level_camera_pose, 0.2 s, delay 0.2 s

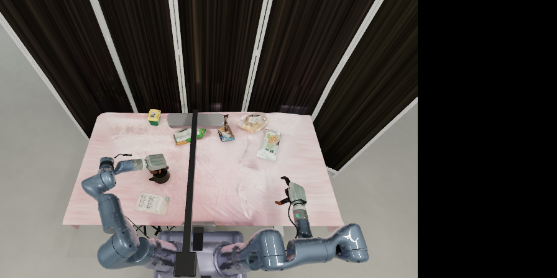R 359 1090 434, -68 58 45, 28 -37 89, 106, tips -36 52 142, -43 149 139, -42 70 87, -53 73 70, -68 73 59. L -247 1181 574, -1 100 0, 95 1 30, 26, tips -5 89 118, 10 112 141, 20 71 92, 35 74 76, 51 71 68. Camera 1247, 1 83 55, 100 -2 0
R590773358432558545528463589106t500500500i500500500m500500500r500500500l500500500 L438795394499600500595501530026t500500500i500500500m500500500r500500500l500500500

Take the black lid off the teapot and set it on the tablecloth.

L438798394500600500595500530024t500500501i500501500
